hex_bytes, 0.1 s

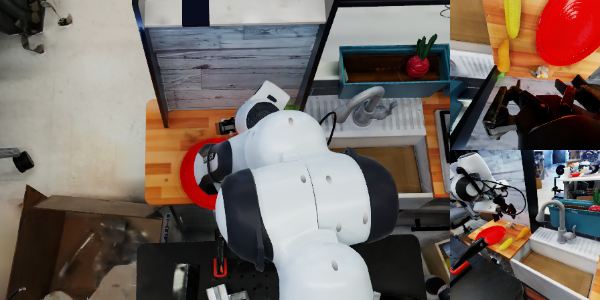R 51 1245 453, -7 94 34, -98 -1 -18, 88. Camera 1340, 0 96 29, 100 0 0

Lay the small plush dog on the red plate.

80C8208AA7F38017E1000
